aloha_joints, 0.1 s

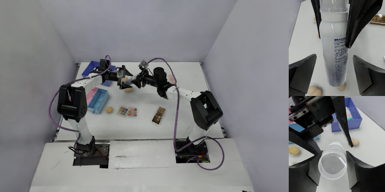R joints 32 101 64 28 -28 -4, 395 39 213, 49 86 -14, 87 -49 0, 44. L joints -12 111 81 -18 71 65, 411 65 174, 1 -97 -23, -95 6 -31, 75. Camera -125 2 855, 52 -3 -86, -3 -100 2
[-0.206, 1.938, 1.407, -0.308, 1.238, 1.126, 0.86, 0.566, 1.771, 1.108, 0.491, -0.481, -0.066, 0.50]

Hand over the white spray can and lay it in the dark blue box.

[-0.210, 1.934, 1.395, -0.299, 1.240, 1.105, 0.37, 0.566, 1.771, 1.108, 0.491, -0.481, -0.067, 0.00]
